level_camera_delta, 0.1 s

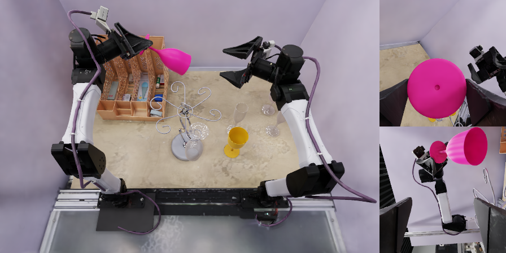R 117 495 514, -83 5 56, 0 100 -8, 88. L -155 486 593, 78 -5 63, 43 -69 -58, 75. Camera 951, 0 87 49, 100 0 0

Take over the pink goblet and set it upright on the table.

R452484515507502500501 L492487493467490467459
